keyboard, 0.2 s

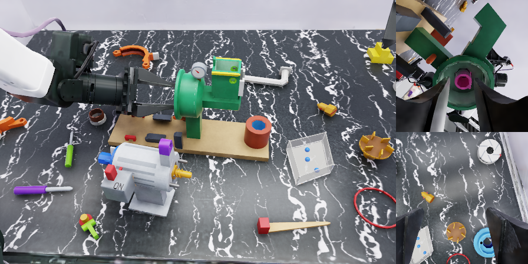R 366 275 445, 24 64 72, 95 -2 -30, 91. L -63 379 436, 91 35 23, 10 -70 70, 35. Camera 483, -1 74 67, 100 2 0

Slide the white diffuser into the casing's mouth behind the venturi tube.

R> d14 f22 w13 i1 e4 L> x1
